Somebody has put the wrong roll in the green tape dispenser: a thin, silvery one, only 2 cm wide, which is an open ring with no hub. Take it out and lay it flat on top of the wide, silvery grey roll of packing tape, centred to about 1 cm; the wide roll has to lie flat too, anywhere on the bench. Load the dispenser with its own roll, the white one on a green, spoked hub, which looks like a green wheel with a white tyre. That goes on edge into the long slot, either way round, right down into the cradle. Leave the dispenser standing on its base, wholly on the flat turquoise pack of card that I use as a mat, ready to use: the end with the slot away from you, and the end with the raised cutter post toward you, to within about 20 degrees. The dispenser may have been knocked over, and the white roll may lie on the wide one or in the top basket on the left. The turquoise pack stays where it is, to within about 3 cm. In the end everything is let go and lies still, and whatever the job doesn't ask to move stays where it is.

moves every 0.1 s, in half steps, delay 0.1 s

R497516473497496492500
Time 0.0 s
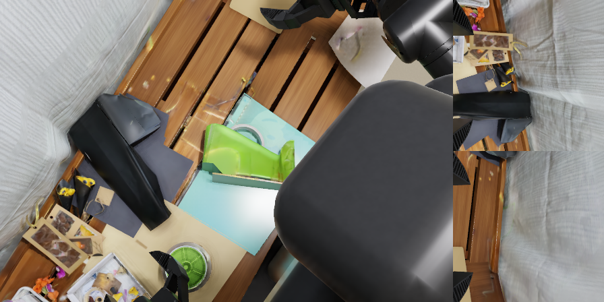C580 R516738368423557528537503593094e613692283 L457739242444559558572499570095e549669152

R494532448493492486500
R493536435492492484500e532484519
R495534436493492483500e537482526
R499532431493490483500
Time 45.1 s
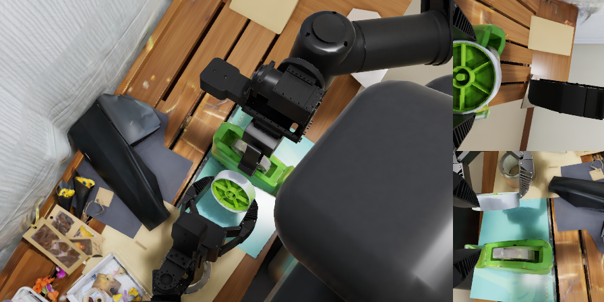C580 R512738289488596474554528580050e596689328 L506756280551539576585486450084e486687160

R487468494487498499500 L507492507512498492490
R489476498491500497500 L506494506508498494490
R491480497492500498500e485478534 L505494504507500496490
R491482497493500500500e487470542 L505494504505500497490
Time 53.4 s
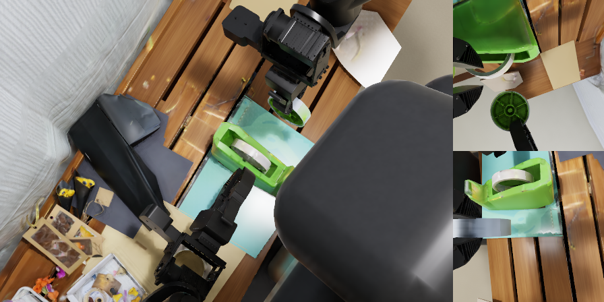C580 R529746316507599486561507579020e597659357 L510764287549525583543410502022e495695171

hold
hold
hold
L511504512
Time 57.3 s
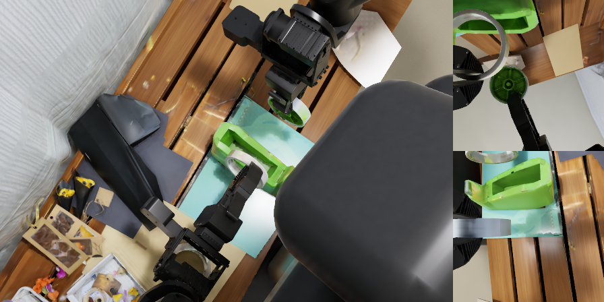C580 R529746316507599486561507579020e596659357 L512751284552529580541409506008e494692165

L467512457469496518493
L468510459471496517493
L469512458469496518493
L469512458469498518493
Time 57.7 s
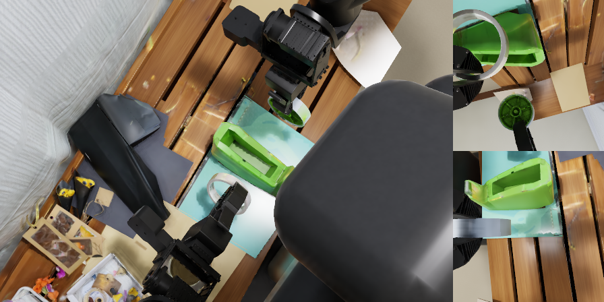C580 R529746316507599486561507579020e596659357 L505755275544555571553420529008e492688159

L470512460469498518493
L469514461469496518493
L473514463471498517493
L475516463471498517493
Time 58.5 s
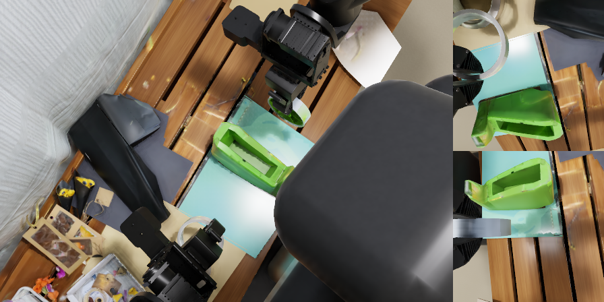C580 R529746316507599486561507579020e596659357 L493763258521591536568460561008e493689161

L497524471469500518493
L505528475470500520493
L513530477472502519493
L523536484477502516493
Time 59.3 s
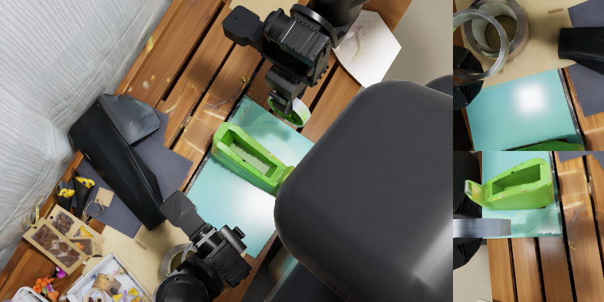C580 R529746316507599486561507579020e596659357 L497775250499600504574498567008e501696171

L503520498
L507516500498500501493
L504516499
L506510501
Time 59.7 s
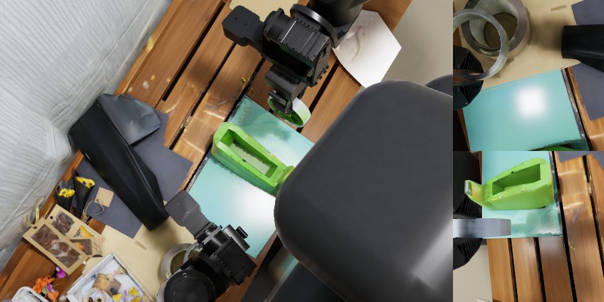C580 R529746316507599486561507579020e596659357 L498779250498600503574500567008e502696172

L500510500
L500512500
L500512500
L501508502
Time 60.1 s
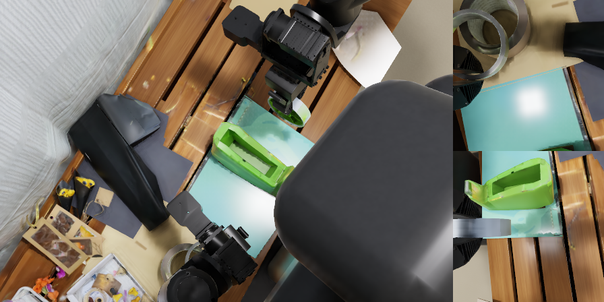C580 R529746316507599486561507579020e596659357 L498781249498600503574500567008e502697172

hold
hold
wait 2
L507492496
L515484490
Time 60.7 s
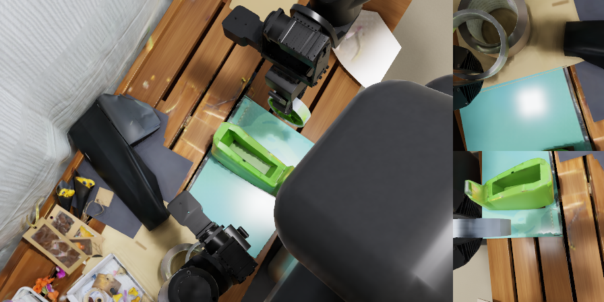C580 R529746316507599486561507579020e596659357 L498781250498600503574500567008e502697172

L517492489
L511504491
L509508492
L509510492
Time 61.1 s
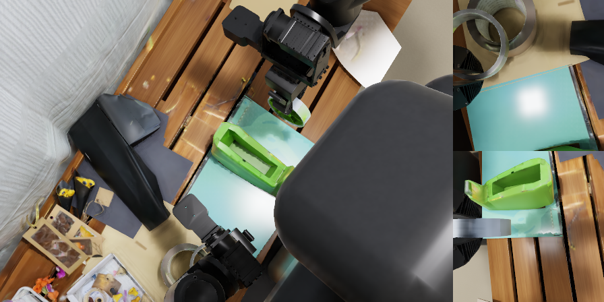C580 R529746316507599486561507579020e596659357 L501780248497600503574500567008e503696170

L507506493
L504504495
hold
hold
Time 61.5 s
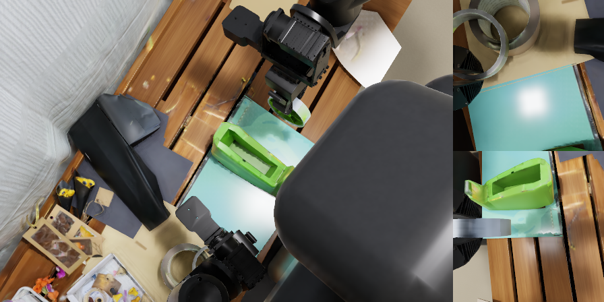C580 R529746316507599486561507579020e596659357 L502781247497600503574500567008e504696169

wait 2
L507492493
L515484487
L514492488
L509502492
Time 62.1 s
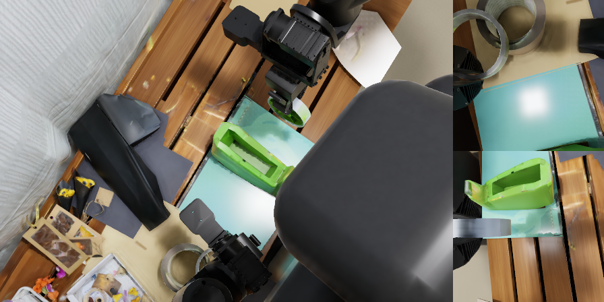C580 R529746316507599486561507579020e596659357 L504780246498600503574500567008e505695168

L507508493
L510508493
L507506493
L504504495
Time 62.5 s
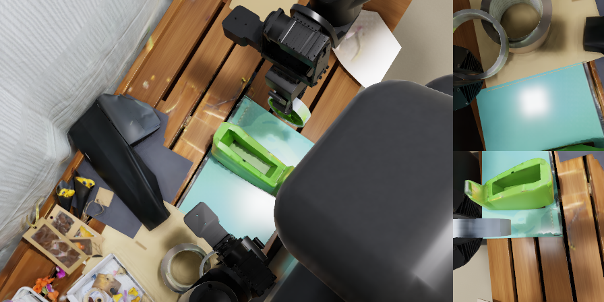C580 R529746316507599486561507579020e596659357 L506781244498600503574500567008e506695167

hold
hold
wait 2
L486494497
L472490497
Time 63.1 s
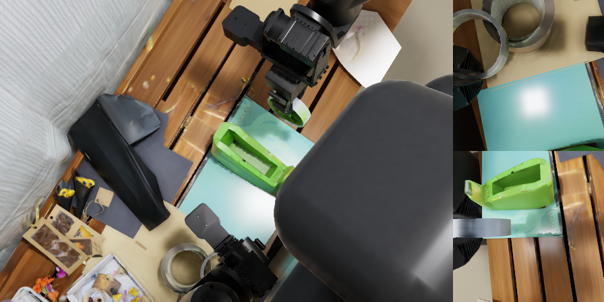C580 R529746316507599486561507579020e596659357 L506781244498600503574499567008e506694167

L458488499
L458490499
L460494498
L460498498
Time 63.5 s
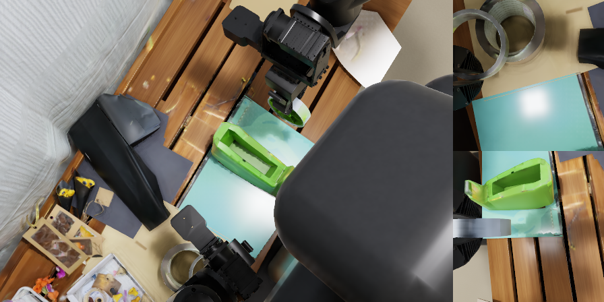C580 R529746316507599486561507579020e596659357 L499779243498600503574499567008e502694166

L463502498
L467502498
L474502498
L484502498
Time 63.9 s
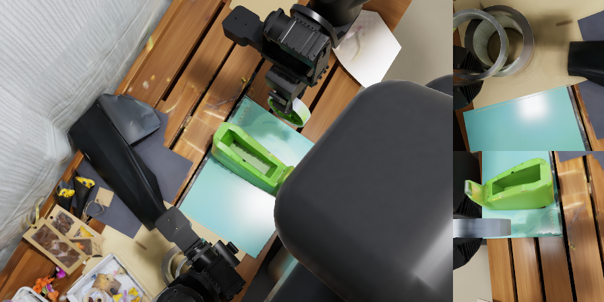C580 R529746316507599486561507579020e596659357 L492780243498600503574500567008e499694167

L487502499
L486504500
L483504499
L483504499
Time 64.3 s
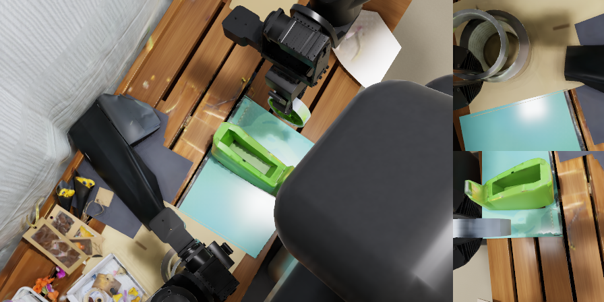C580 R529746316507599486561507579020e596659357 L490781242498600503574499567008e497694167

L483504499
L486502500
L493500500
L496498501
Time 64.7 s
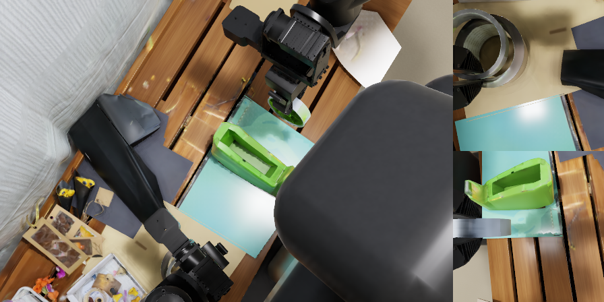C580 R529746316507599486561507579020e596659357 L489781242498600503574500567008e496694167

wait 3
L494498506
L495496511
L496496512
L496500512
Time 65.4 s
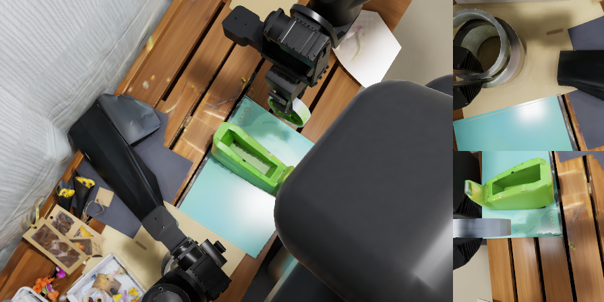C580 R529746316507599486561507579020e596659357 L488781244498600503574500567008e496694169

L496504512
L496506512
L500504507
hold
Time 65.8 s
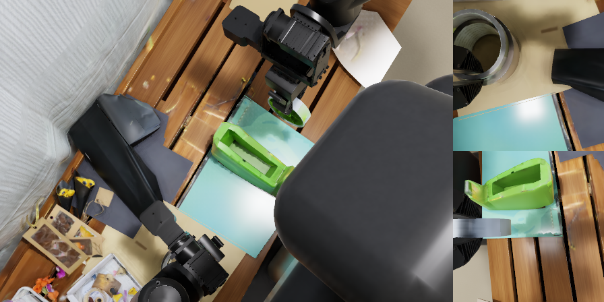C580 R529746316507599486561507579020e596659357 L487781246497600503574500567008e496695170

hold
hold
L501500502498502501517
L501500502498502501517
L501500502500500500514
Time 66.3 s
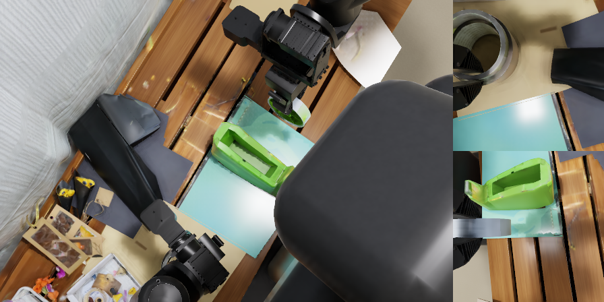C580 R529746316507599486561507579020e596659357 L487781246497600503574501567019e496695171

L502500499500500500505
hold
hold
hold
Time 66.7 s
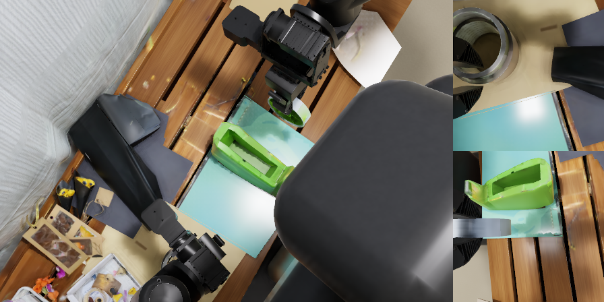C580 R529746316507599486561507579020e596659357 L487781246497600503574500567023e496695171

L499470498
L501440497
L498444501
R482504481499498498490 L488450486
R465508458497496499490 L477446470499500503500
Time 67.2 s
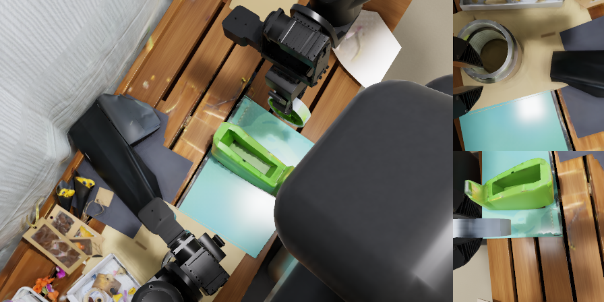C580 R529746315507599486561507579020e596660357 L487771245497600502575500567023e496694169

R466508460 L477458472
R471506471501498497490 L475470466499500503500e459466457
R466506467503496493490e442520496 L466472453501500504500e449452445
R462504458500496493490e433518497 L459470450499500506500
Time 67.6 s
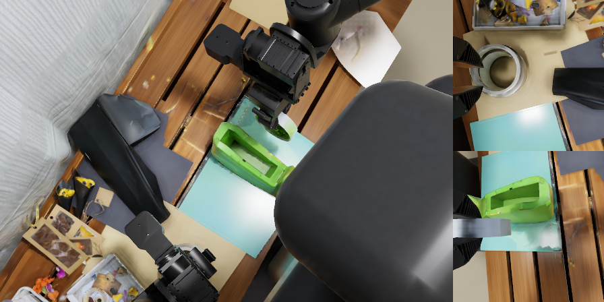C580 R521747306510598485559506581020e587666354 L480763236494600502574503567023e491688161

R478502478 L480480470
R479506480504498495490 L491492489
R474510476504498492490 Le476484492
R472508468501496494490e442502496 Le471482493
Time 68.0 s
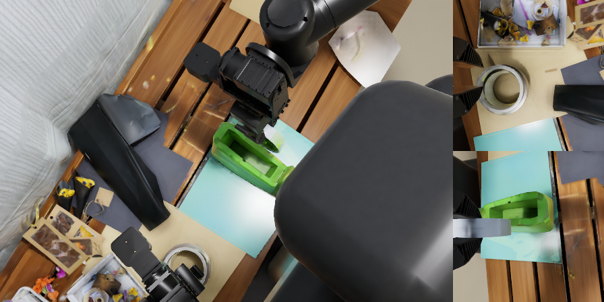C580 R515748301514598487558503582020e577669353 L477760233494600502574504568023e486683156

R481506482e450488505
R487510492501498497490 L504500502
R494516494
R497516495 Le478486496
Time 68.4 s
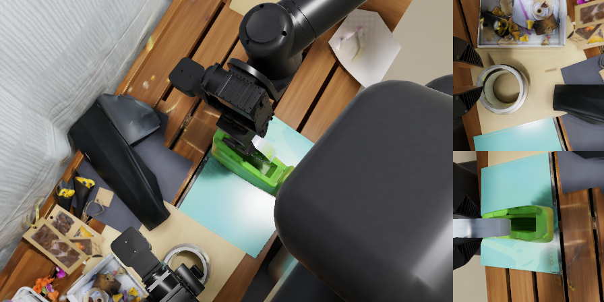C580 R512750298517598487557501582020e569669353 L478760233494600502574504567023e483681155

R497516495e476486507 Le475484495
R498516494e472480509
R496512501503498498490
R498512497
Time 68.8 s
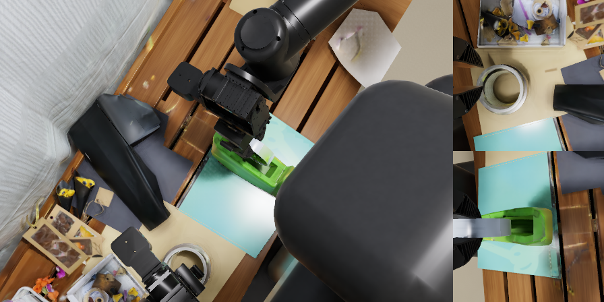C580 R512753298517598487557501582020e566667354 L478760233494600502574504567023e481680155

R499508498 Le483488497
R500504500e494494502 Le483488497
hold
hold
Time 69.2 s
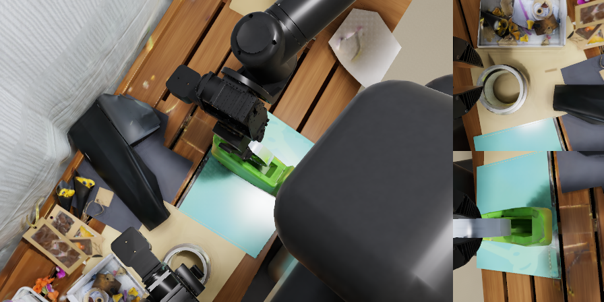C580 R512754298518598488557500582020e564667353 L477760233494600502574504567023e479679155

hold
hold
hold
hold
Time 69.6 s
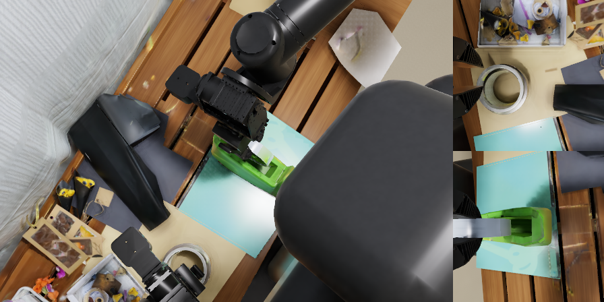C580 R512754297517598488556500583020e564667353 L478760233494600502574504567023e479679155

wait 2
R501504497500502500490
R501508497498504501490
R502506499
R502504503e495494503
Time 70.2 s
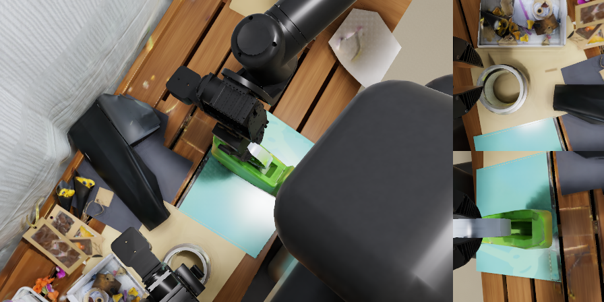C580 R511755296517598487558501582020e564667353 L478760233494600502574504567023e479679155

R499510503e489492502
R501516504
R499520503
R499522503
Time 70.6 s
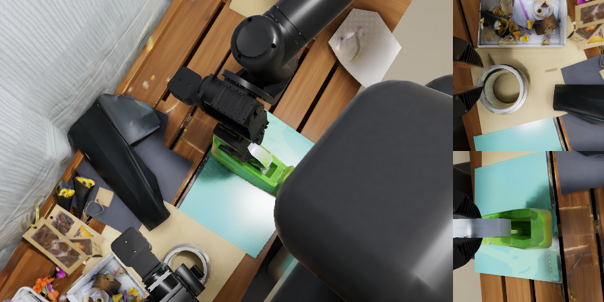C580 R511757297516598487558501581020e563667353 L478760233494600502574504567023e479679155

R503528501
R504534502
R504534502e487504494
R503530501e487502494
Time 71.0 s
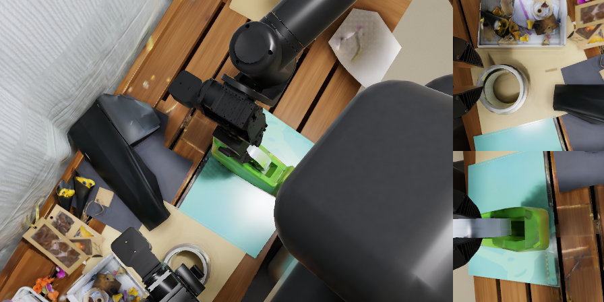C580 R511763296516598487558501581020e562668352 L478760233494600502574504567023e479679155

R501524504
R501514504
R502512503
R501514502
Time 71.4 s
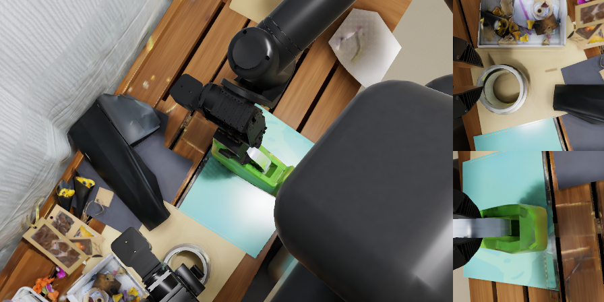C580 R511767297516598487558501581020e560669351 L478760233494600502574504567023e479679155

R501516502
R503516501
R503516501
R503512501
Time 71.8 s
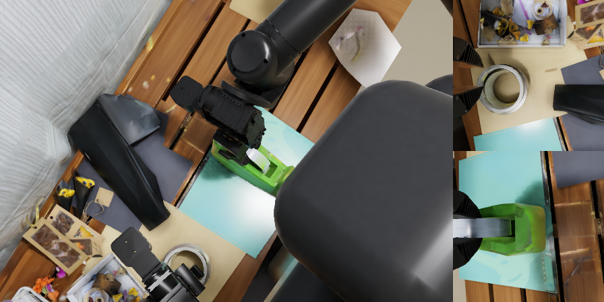C580 R511770297517598487558501581020e560670350 L478760233494600502574504567023e479679155

R501506502
hold
hold
hold
R501500502502500499529
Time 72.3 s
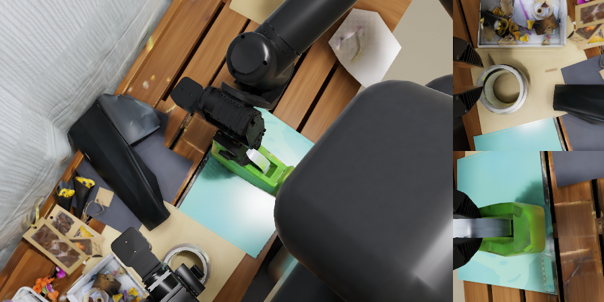C580 R511770297517598487558501581020e559670350 L478760233494600502574504567023e479679155

R501500502502500499529
R501500502500500500525
R501500502500500500511
hold
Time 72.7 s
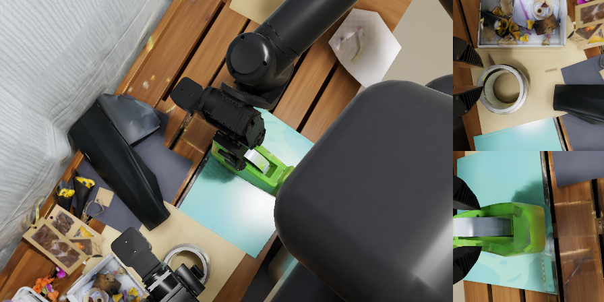C580 R511770297517598487558501581045e559670350 L478760233494600502574504567023e479679155

hold
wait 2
R495470503
R491438508
R479422512
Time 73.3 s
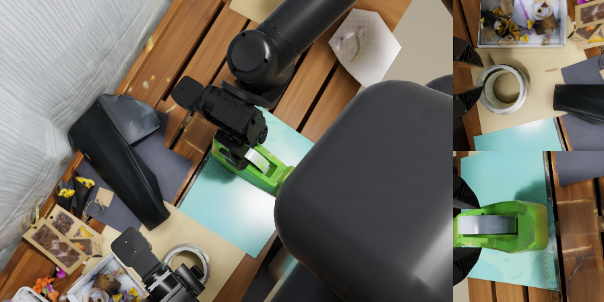C580 R511765297518598487558500582047e560668352 L478760233494600502574504567023e479679155

R479422512
R482418509502496506500
R485412513501492509500
R490446507500494507500
